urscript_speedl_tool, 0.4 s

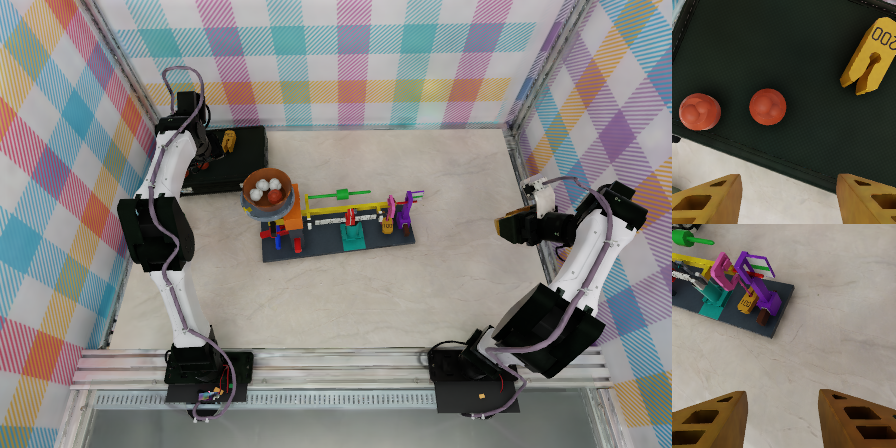R 353 719 421, -54 64 54, 82 25 52, 36. L -360 800 672, -20 87 45, 90 -2 45, 47. Camera 960, -1 87 50, 100 1 0

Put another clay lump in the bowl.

speedl(in_tool([0.000, 0.000, 0.000, 0.00, 0.00, 0.00]), a=5) # right
rq_move(157) # right
speedl(in_tool([0.000, -0.003, 0.036, 0.01, -0.01, -0.01]), a=5) # left
rq_move(125) # left
